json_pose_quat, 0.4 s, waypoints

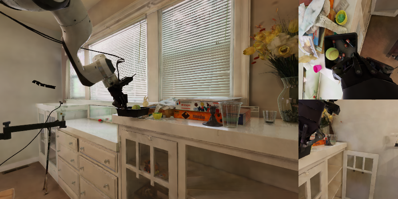R 633 342 57, 46 -6 -89, -83 -39 -40, 9. Camera 199 -448 152, 62 79 -4, 79 -62 -1
{"arm": {"position": [0.633, 0.342, 0.057], "rotation": [0.104, -0.807, 0.542, -0.212], "gripper": 0.009}}

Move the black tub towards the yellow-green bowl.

{"arm": {"position": [0.646, 0.346, 0.042], "rotation": [0.102, -0.810, 0.537, -0.213], "gripper": 0.000}}
